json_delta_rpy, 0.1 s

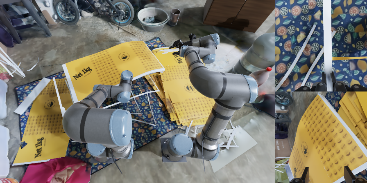R 691 -269 399, 27 77 -58, -20 -54 -82, 60. L 356 111 193, -7 13 -99, 91 42 0, 10. Camera -151 12 1208, 50 -1 -86, -1 -100 0

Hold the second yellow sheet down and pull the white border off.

{"right": {"position": {"x": 0.2, "y": -0.4, "z": 0.3}, "grip": 0.68}, "left": {"position": {"x": -3.9, "y": 8.9, "z": -15.9}, "rotation": {"roll": -1.3, "pitch": -0.6, "yaw": 0.0}, "grip": 0.00}}
